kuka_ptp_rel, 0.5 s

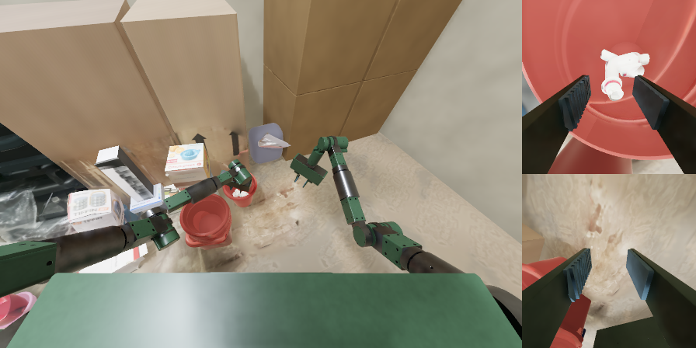R joints 137 -95 -94 -56 6 97 45, 661 -193 241, 9 12 -99, -60 -78 -15, 42. L joints -124 -100 144 -50 -8 75 -33, 679 144 148, 22 11 -97, -27 -95 -17, 50. Torso joints 234. Base. Camera 139 1 972, 62 1 -79, 0 -100 -1

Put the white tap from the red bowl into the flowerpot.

R: GRIP(41.5)
L: PTP_REL {A1 0.77, A2 1.93, A3 -1.38, A4 -18.63, A5 0.75, A6 16.93, A7 -0.75}
L: GRIP(48.5)
